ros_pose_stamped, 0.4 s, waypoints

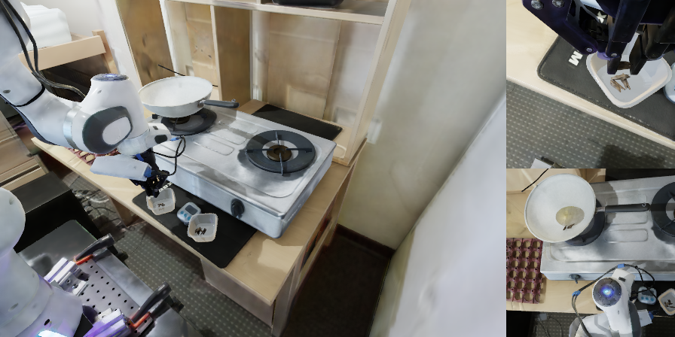R 354 85 78, -1 0 -100, 39 -92 0, 17. Camera 101 -466 624, 61 44 -65, 58 -81 -1
pose: {position: {x: 0.3535, y: 0.0850, z: 0.0782}, orientation: {x: -0.980, y: -0.198, z: 0.005, w: 0.001}}
gripper: {position: 0.0172}

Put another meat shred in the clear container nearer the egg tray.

pose: {position: {x: 0.3645, y: 0.0767, z: 0.0747}, orientation: {x: -0.981, y: -0.195, z: 0.003, w: 0.000}}
gripper: {position: 0.0161}
